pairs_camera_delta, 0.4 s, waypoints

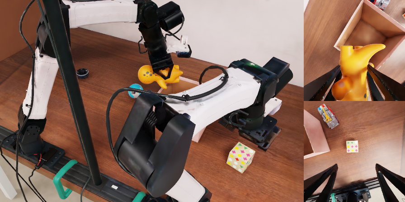R 246 91 711, 25 53 81, 72 46 -52, 84. L 45 -98 930, 29 64 71, 14 71 -69, 50. Camera 717, 0 -75 -66

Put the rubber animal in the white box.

R: position x=+0 y=+0 z=+0 rotation rx=+0.1 ry=+0.0 rz=+0.0 grip=+1 | L: position x=+56 y=+4 z=-11 rotation rx=+1.3 ry=-2.8 rz=-3.8 grip=-42
